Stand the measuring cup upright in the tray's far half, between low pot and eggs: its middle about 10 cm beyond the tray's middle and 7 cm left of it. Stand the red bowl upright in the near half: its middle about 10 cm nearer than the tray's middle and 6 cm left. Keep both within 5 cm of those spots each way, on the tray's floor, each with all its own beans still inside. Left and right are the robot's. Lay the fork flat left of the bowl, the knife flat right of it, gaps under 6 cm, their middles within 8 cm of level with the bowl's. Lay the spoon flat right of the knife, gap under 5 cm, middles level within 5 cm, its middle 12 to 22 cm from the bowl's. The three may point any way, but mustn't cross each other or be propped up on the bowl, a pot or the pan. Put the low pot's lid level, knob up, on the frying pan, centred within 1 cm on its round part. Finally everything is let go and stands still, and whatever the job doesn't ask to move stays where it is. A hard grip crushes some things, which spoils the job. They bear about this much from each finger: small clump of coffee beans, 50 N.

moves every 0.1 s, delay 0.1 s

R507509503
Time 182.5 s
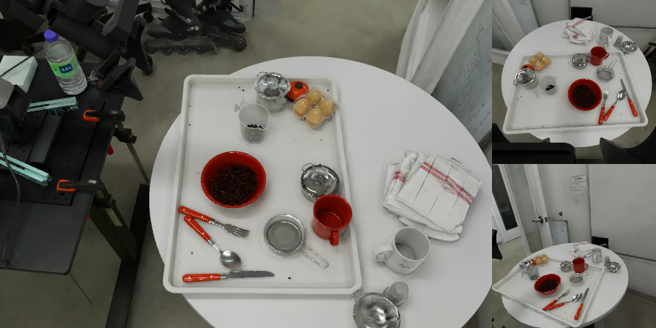C559 R446671401573569496493501400072

R513519505501500500500
R522530508501501499500
R527544510502501501500
R528551511503502503500
R530551509503504502500
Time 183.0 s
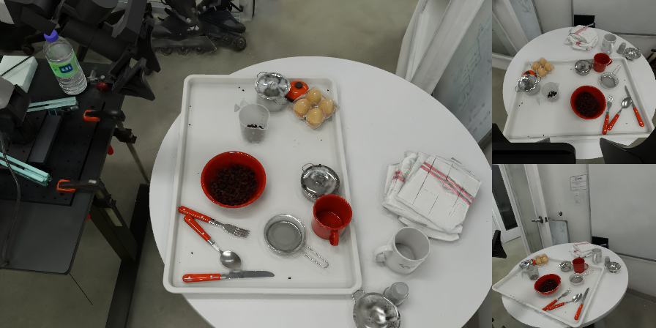C559 R453675403576565498495502400072

R531546509502504500500
R531544509502504499500
R531546510502504499464
R531548509502504499464
R530548509502504499477
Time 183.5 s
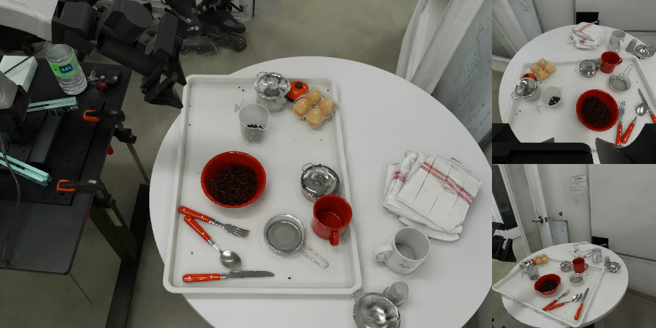C559 R465688407577563499494505400049

R529547509502504499500
R529546510502504498507
R528545510502504498500
R530544510502504498500
R531542510502504498500
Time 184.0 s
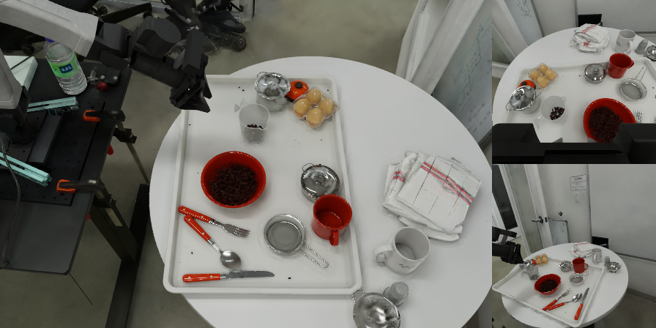C559 R478701412580560499493508401035

R531536509502504497500
R530531508502504496500
R528525507502504496500
R524524506502504496500
R518525506502504498500
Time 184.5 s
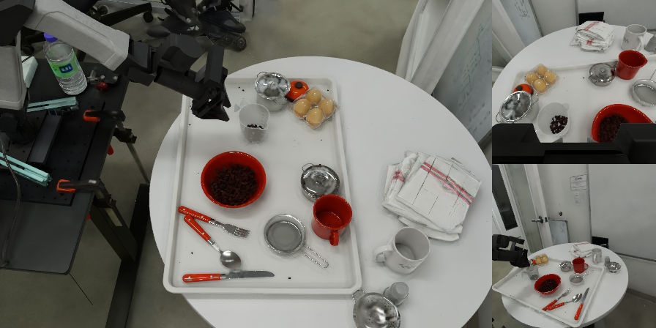C559 R488713415582557499492510401035

R511523505501503500500
R507523503
R504523502
R503524502500503502500
R501525502500503503500
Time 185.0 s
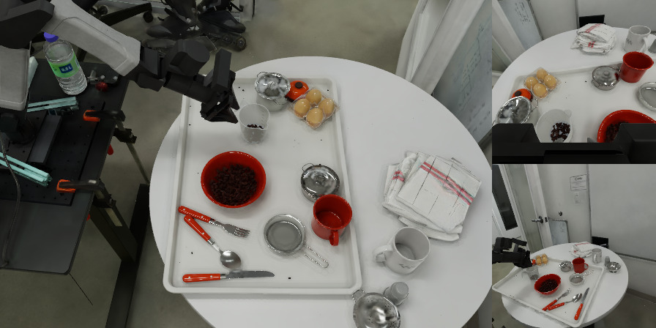C559 R492717416584555499491511401035

R500526502500502503500
R499525502501502503500
R499524501501502503500
R498523501500502504500
R497521501500502504500
